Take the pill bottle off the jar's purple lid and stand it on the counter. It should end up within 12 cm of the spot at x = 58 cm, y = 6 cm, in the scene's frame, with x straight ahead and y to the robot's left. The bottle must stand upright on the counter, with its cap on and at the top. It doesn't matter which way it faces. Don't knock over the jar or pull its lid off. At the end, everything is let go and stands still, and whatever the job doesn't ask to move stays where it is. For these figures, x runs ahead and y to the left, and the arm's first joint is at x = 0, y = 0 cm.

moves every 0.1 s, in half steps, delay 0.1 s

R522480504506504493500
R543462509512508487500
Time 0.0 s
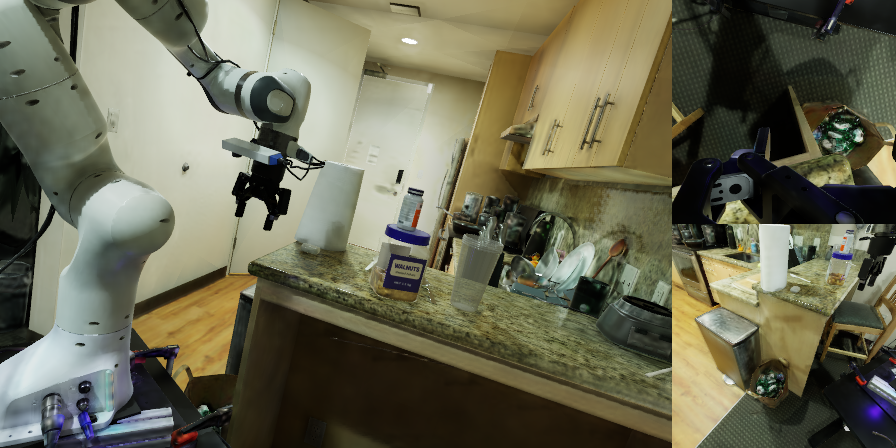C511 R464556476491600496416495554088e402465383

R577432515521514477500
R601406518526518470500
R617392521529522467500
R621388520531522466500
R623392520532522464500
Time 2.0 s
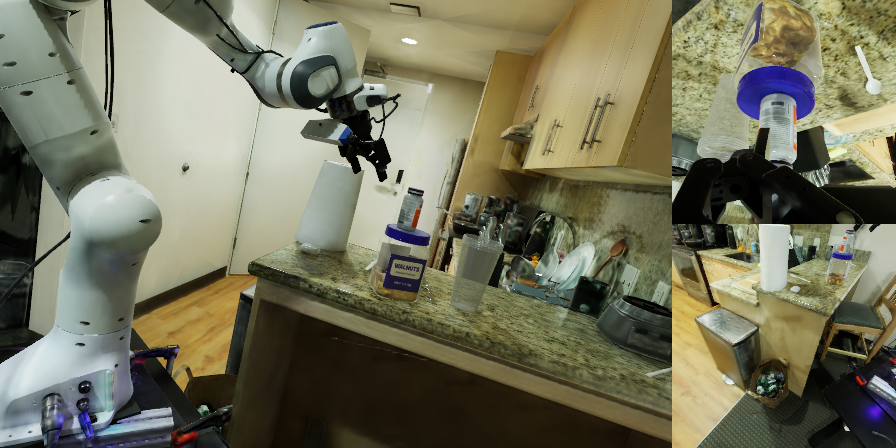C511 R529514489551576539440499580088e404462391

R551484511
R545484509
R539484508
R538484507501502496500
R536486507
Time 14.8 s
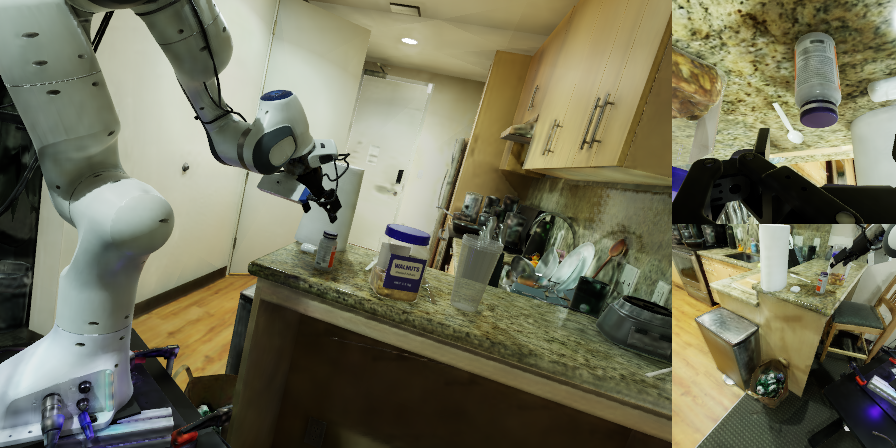C511 R504548507542574552422500563088e410461391

hold
hold
hold
hold
hold
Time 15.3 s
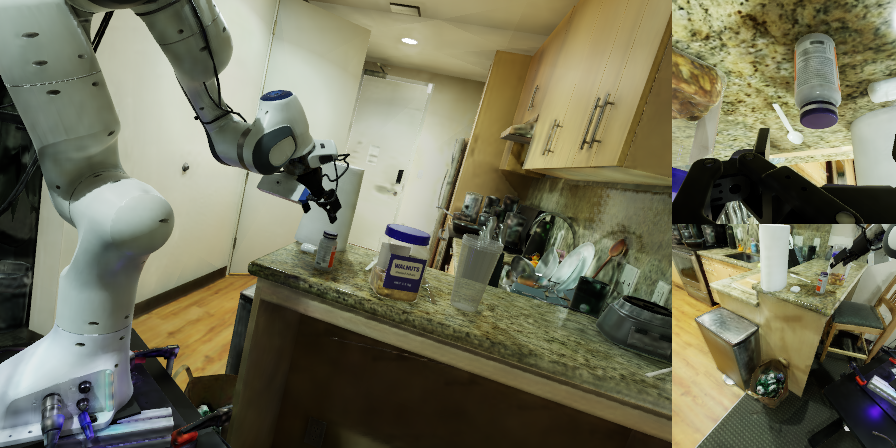C511 R504548507542574552422500563088e410461391

hold
hold
hold
hold
hold
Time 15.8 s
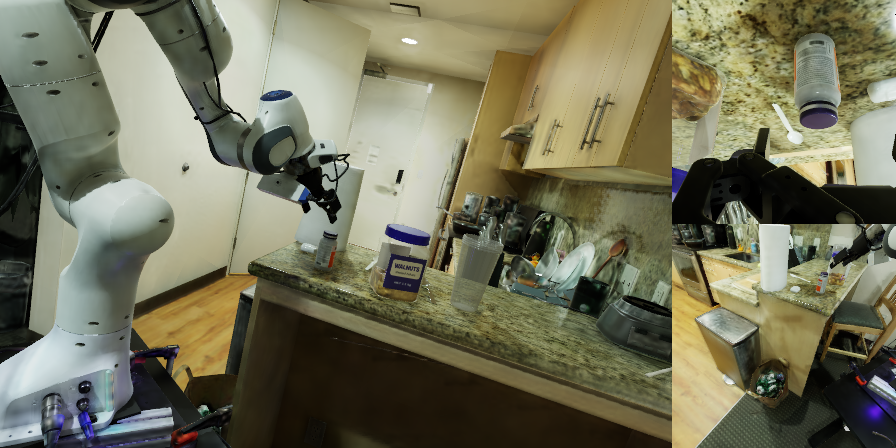C511 R504548507542574552422500563088e410461391

done
